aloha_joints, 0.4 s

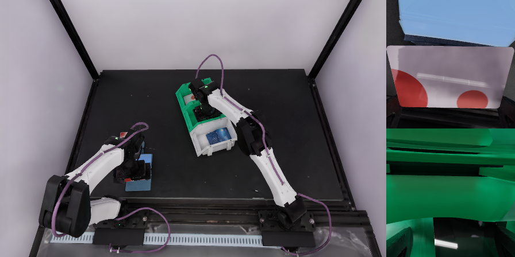R joints 34 150 135 -66 10 11, 460 -28 27, 22 -7 -97, 36 -92 15, 71. L joints -14 70 36 -61 0 -24, 143 265 56, -8 2 -100, 16 -99 -3, 85. Camera -170 11 970, 51 3 -86, 2 -100 -2
[-0.250, 1.230, 0.635, -1.058, -0.003, -0.422, 0.97, 0.602, 2.610, 2.354, -1.160, 0.182, 0.200, 0.82]

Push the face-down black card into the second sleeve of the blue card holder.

[-0.250, 1.230, 0.635, -1.058, -0.003, -0.422, 0.93, 0.599, 2.580, 2.341, -1.147, 0.182, 0.203, 0.83]
